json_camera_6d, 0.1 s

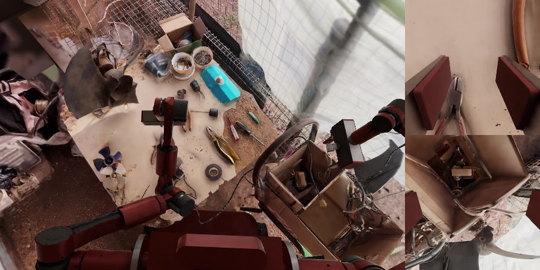R 492 75 1075, -13 39 91, -2 -92 39, 92. L -147 -47 1159, -3 15 99, 100 0 3, 39. Camera 1106, 2 -40 -92
{"right": {"position": [0.492, 0.075, 1.075], "rotation": [-0.991, -0.034, -0.127, -0.018, -0.921, 0.389], "gripper": 0.092}, "left": {"position": [-0.147, -0.047, 1.159], "rotation": [0.001, -0.989, 0.149, 1.000, 0.005, 0.027], "gripper": 0.039}}

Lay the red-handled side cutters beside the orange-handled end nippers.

{"right": {"position": [0.492, 0.074, 1.075], "rotation": [-0.991, -0.034, -0.127, -0.019, -0.920, 0.390], "gripper": 0.092}, "left": {"position": [-0.166, -0.017, 1.148], "rotation": [0.069, -0.985, 0.157, 0.998, 0.070, -0.001], "gripper": 0.039}}
